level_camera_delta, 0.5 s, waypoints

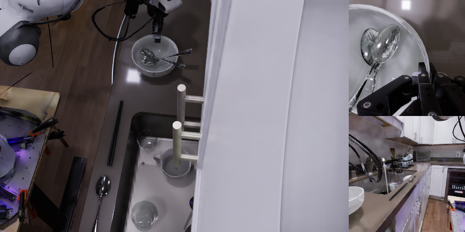R -58 1064 908, -5 99 -15, 9 15 98, 6. Camera 1135, 0 87 48, 100 0 0

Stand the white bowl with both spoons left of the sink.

R510518540497499497494
